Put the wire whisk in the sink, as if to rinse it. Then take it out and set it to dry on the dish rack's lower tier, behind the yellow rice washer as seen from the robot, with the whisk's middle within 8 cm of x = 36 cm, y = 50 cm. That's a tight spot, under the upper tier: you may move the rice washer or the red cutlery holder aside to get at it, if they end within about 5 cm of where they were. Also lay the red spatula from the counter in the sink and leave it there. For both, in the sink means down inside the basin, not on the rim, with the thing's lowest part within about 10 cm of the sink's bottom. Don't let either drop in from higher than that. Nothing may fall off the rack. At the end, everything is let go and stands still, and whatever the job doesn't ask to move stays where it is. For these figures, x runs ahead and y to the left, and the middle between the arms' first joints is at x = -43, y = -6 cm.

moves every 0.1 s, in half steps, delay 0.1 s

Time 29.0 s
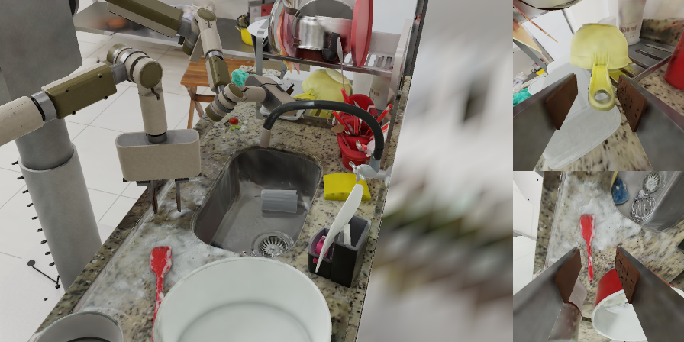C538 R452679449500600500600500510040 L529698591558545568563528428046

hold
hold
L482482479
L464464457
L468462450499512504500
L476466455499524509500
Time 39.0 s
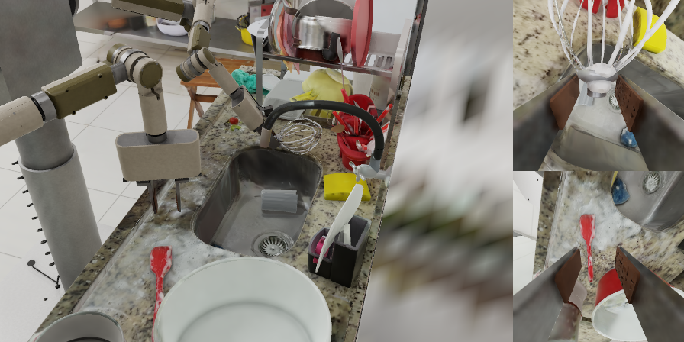C538 R452679449500600500600500510040 L513711552561578486508477403042

L536468524497464491490
L535470522499466490490
L534470524498466488490
L528472520497470491490
L527476516497474492490
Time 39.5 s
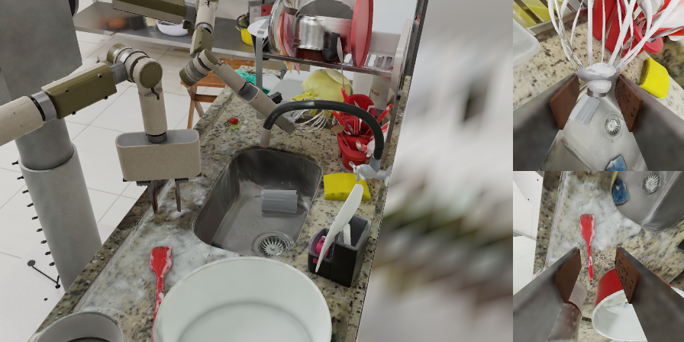C538 R452679449500600500600500510040 L522703559569572506536472411042

L515486507501486496490
L502496499
hold
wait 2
L509502507493494505490
L515504514486490509490
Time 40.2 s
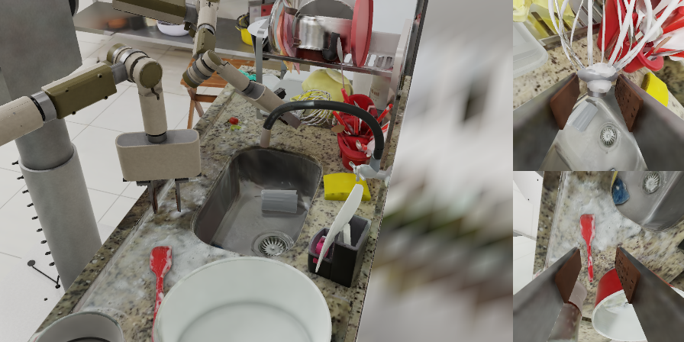C538 R452679449500600500600500510040 L525701561570571512544471415042

L521502518484488510490
L522502520484488510490
L524490526485488512490
L526478531484490514490
L529462541481494507490
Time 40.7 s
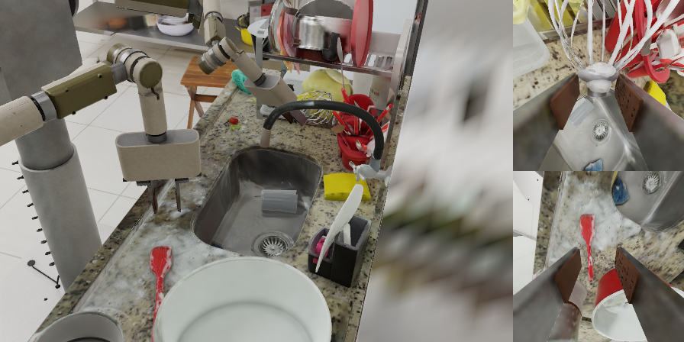C538 R452679449500600500600500510040 L530701565561579508556465425041

L528452552480494498490
L521466543487496492490
L515482531491500486490
L514494523492502482490
L519498525490500478490
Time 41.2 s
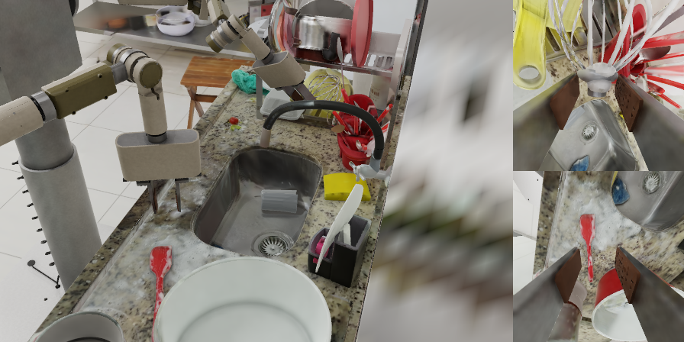C538 R452679449500600500600500510040 L536691574566576498554451432041

L521502518491502474490
L522508516492502471490
L524510513493502473490
L525510510494504477490
L525508512496506482490
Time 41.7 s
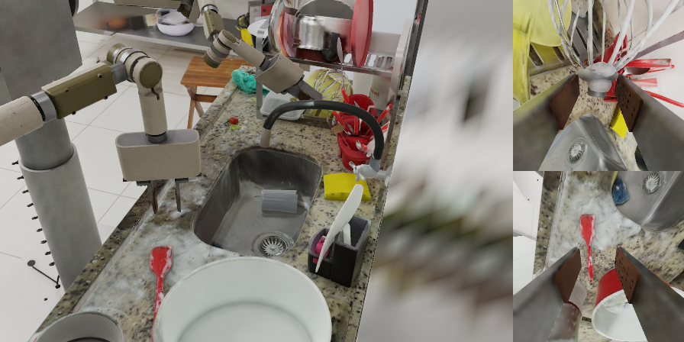C538 R452679449500600500600500510040 L542692577582557490539433436041

L524506515497504486490
L523502517499504490490
L523502517500504494490
L524502519
L523502517501500504490
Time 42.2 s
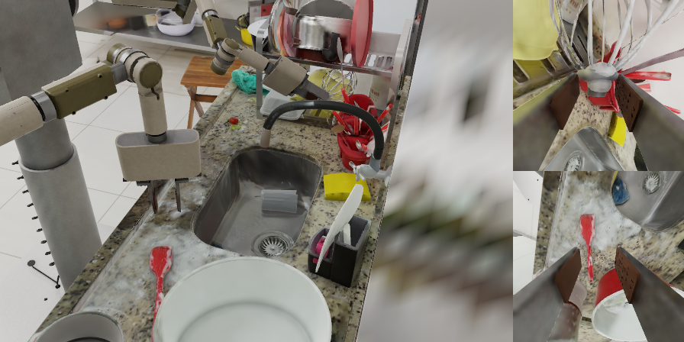C538 R452679449500600500600500510040 L548693581587548486529429436041

L522506516509498507490
L522506516514498510490
L522508507516502509490
L523508507519504506490
L522510509520506504490
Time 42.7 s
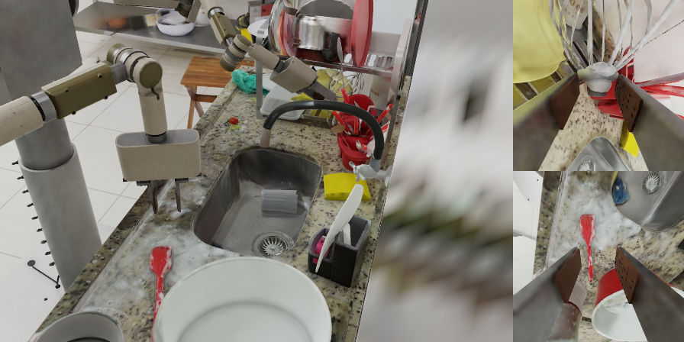C538 R452679449500600500600500510040 L554696585583556491534439428041

L523508511520506504490
L524510513522502503490
L522510509525500504490
L521512505525496504490
L522512503523494500490
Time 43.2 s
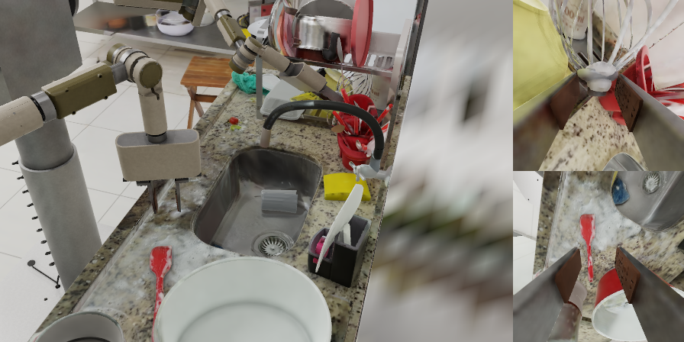C538 R452679449500600500600500510040 L560699588580560502534457416041

L511508496513496500490
L509510497513498500490
L514512504521496499490
L513510500516496499490
L509510497513498500490
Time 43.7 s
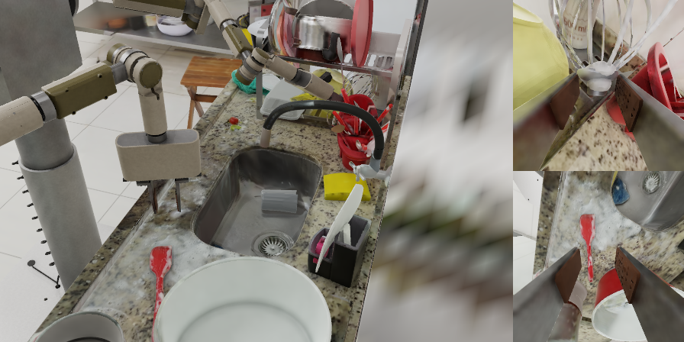C538 R452679449500600500600500510040 L564701589580558516538472412041

L509512501515498501490
L509512501513498502490
L506510500509498501490
L504510499508500504490
L503510497508502506490
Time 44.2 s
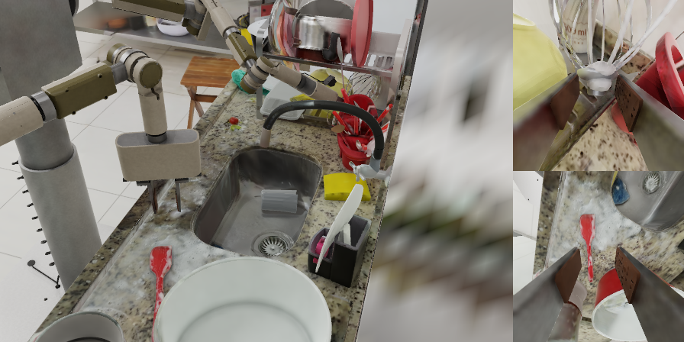C538 R452679449500600500600500510040 L566703590579556523539482410041

L502510499506500506490
L502508499506500506490
L502508499506500506490
L501506497
L497504499502500506490
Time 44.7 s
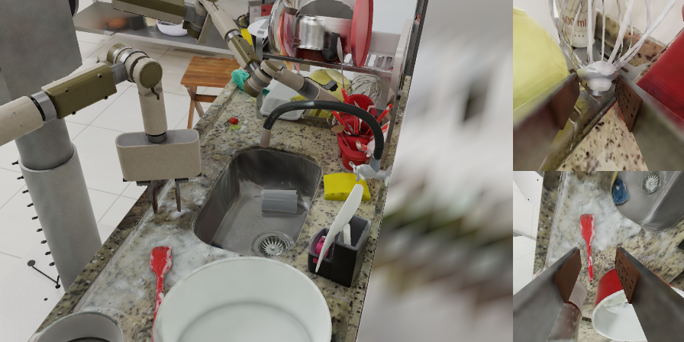C538 R452679449500600500600500510040 L566707590576559527540490409041

L496504499501502510490
L497504497501502510490
L497502499501500508490
L497502497501500508490
L497502499503502508490
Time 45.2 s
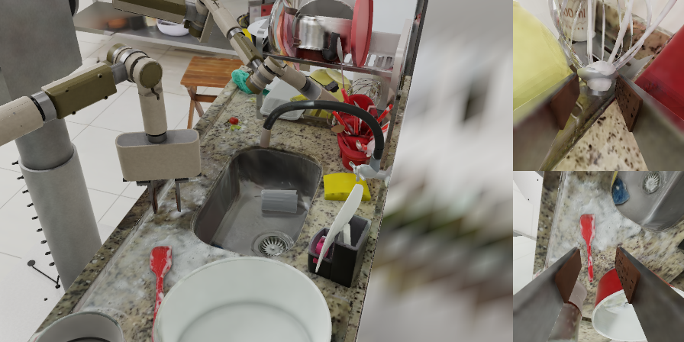C538 R452679449500600500600500510040 L565708589571565527540494408041

L497502499503502508490
L497502499
L498502501500500506490
L499502503499498509490
L501500504496498508490
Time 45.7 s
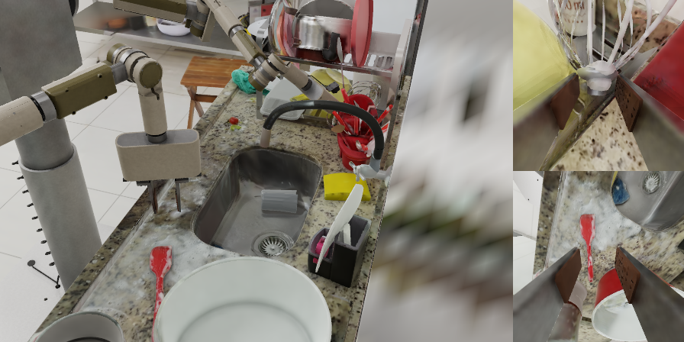C538 R452679449500600500600500510040 L565709589567569527539498408041

L501500504498498507490
L499500504498498507490
L499500504498498507490
L499500503500500506490
hold
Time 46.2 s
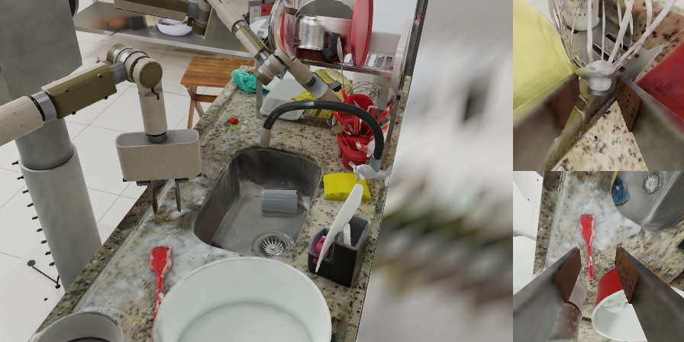C538 R452679449500600500600500510040 L564710591562574527541499409041

hold
hold
hold
L500498500498500501514
L501498502500500500510
L501500502500500500506
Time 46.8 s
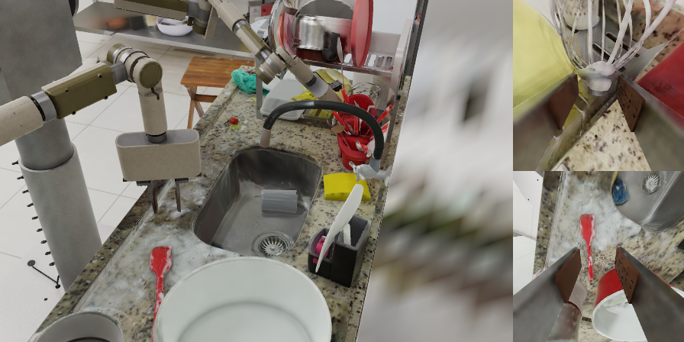C538 R452679449500600500600500510040 L565709591561575527540500409049

hold
hold
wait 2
L486490490
L472478480
L471474476
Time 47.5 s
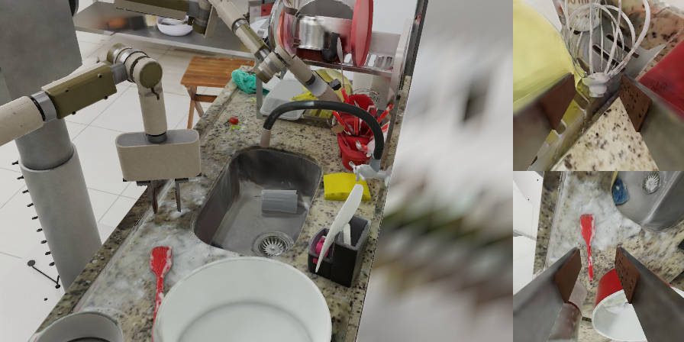C538 R452679449500600500600500510040 L563708590561574527540500409051

L471474476
L468472481497498492500
L469472483495498487500
L473472495494498477500
L475472502491498467500
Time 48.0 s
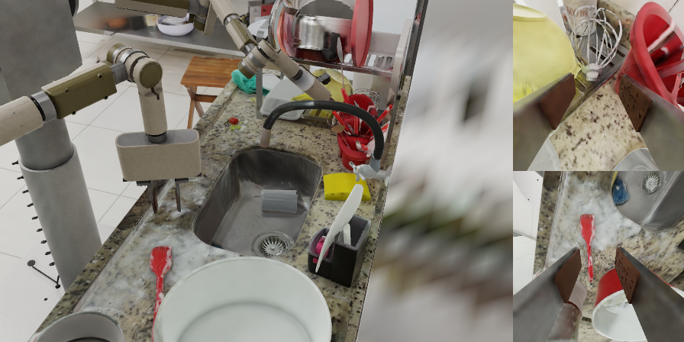C538 R452679449500600500600500510040 L555699584567570526541494409051

L457466492487496475500
L442456478484494484500
L431444460480494496500
L427440453477494508500
L436444455480496509500
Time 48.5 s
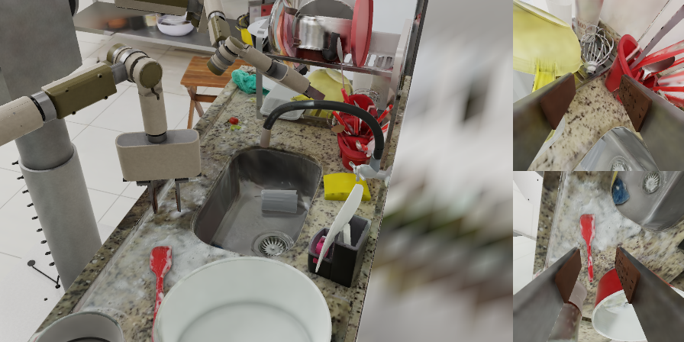C538 R452679449500600500600500510040 L541689579575563520545475414051

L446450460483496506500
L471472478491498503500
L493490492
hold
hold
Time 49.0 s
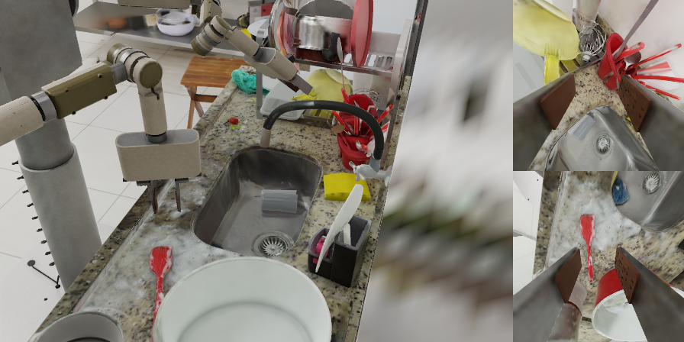C538 R452679449500600500600500510040 L532680572572568515547468418051

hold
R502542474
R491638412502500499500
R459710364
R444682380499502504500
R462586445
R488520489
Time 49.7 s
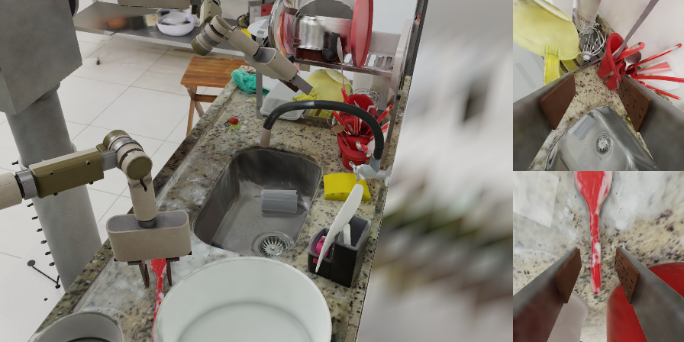C538 R446713427500600500599500510040 L532680572572568515547468418051

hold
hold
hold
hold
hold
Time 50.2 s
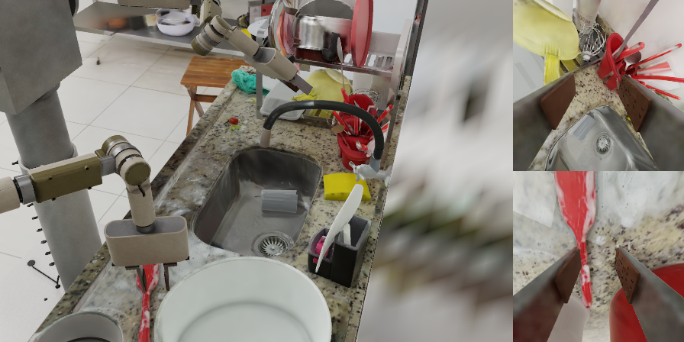C538 R445714427500600500599500510040 L532680572572568515547468418051

hold
R493504492
R488506483
R485508480
R485510480
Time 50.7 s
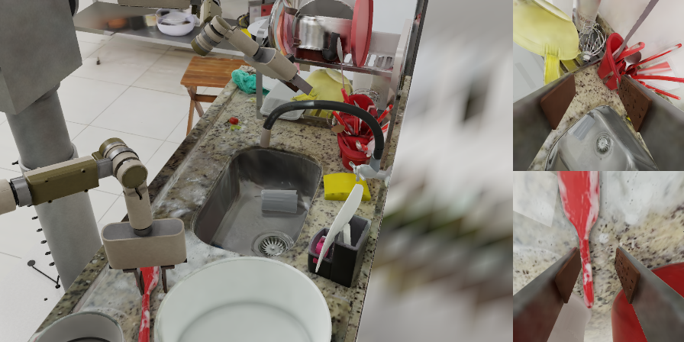C538 R443715425500600500599500510040 L532680572572568515547468418051

R485510480
R485510480
R486514484
R488516485
R492520490
